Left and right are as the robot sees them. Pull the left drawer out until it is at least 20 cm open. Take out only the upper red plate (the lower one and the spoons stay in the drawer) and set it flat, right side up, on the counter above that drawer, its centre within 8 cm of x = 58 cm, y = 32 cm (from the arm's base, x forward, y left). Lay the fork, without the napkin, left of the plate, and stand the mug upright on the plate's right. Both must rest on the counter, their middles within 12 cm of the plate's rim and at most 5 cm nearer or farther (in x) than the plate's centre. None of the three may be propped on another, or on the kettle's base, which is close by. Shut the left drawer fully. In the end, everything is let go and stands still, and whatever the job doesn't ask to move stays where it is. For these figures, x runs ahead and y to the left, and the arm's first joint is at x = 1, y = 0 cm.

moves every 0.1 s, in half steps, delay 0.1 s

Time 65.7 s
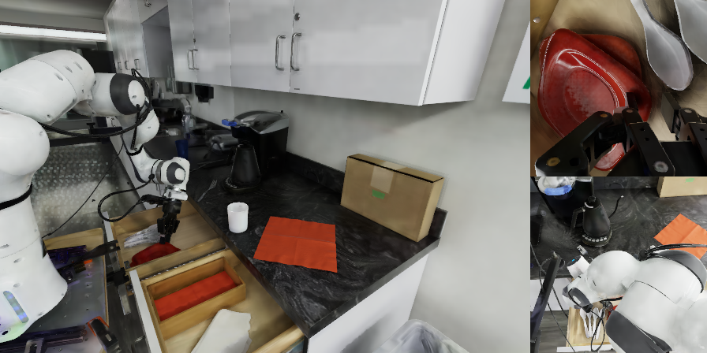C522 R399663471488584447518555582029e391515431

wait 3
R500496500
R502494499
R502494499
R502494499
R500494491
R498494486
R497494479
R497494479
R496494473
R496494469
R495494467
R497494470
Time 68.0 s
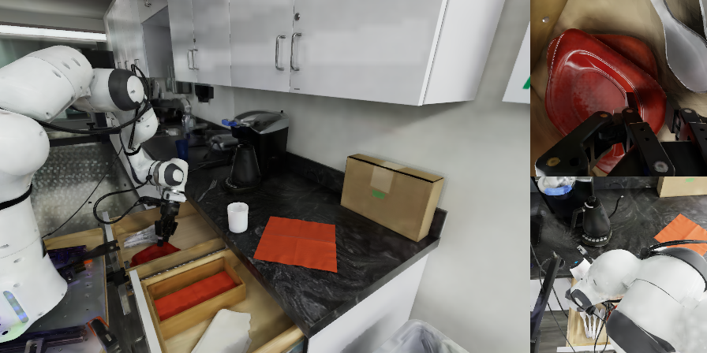C522 R399663466488584447519555582029e391512431

R502494504
R503494505
R503496505
R502496504
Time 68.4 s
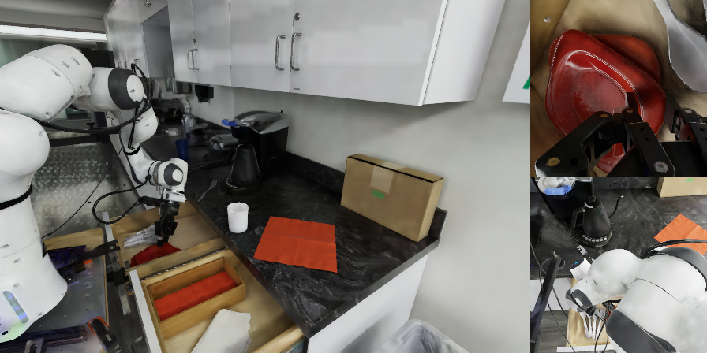C522 R398663467488584447518554582029e391511431

hold
hold
hold
hold
R502502499497500499470
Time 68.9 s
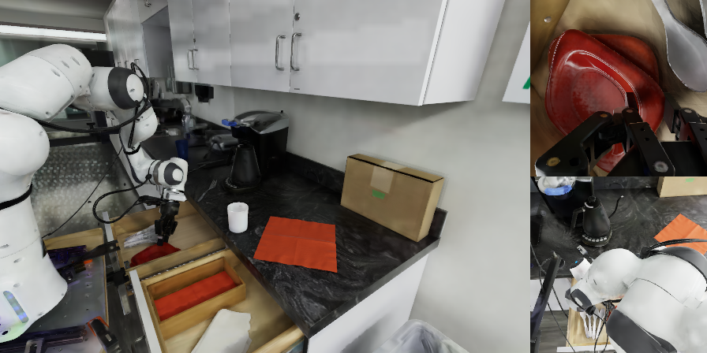C522 R399662467488584447518554582029e391511431

R502502499497500499470
R502500499497500499473
R502502499499500498481
R503504501499500498482
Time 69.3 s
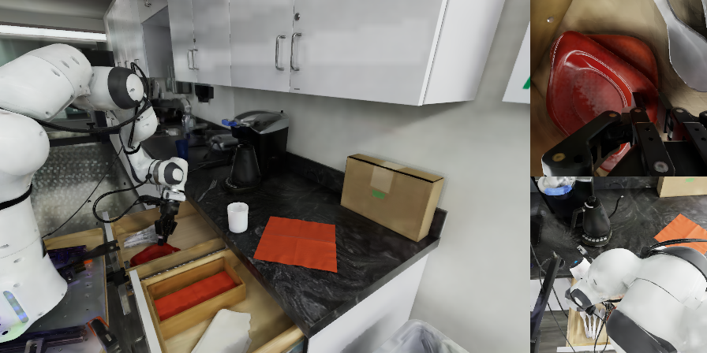C522 R398662467487584447518555582017e391511431

R503506501499500498483
R503506501499500498483
R503506501
R503508501
R503508501
R503508501
R503508501
R503506501
R503506501
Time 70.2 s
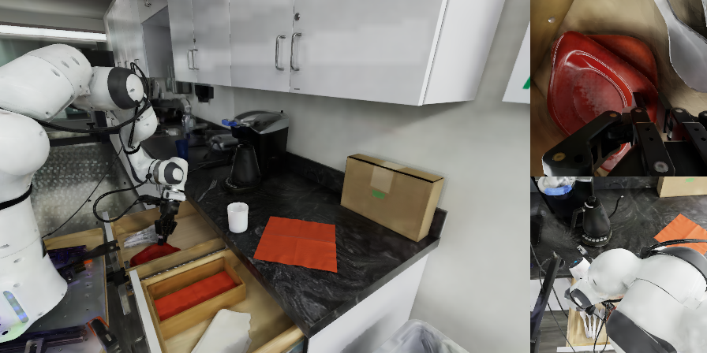C522 R398662467488583446518555581017e390511431

R503506501
R503506501
R503506501
R503506501
R503506501
R501484493
R499464485
R496442473
R494420463502502499490
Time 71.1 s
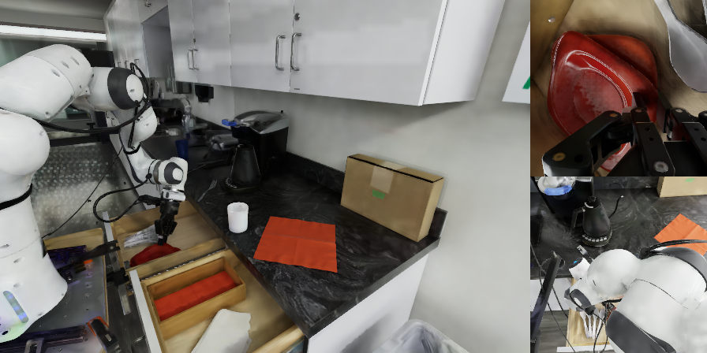C522 R398661466488583446518556581016e390509430

R490404452502506499490
R488398446502508499485
R484398439502510499488
R480402434502514499490
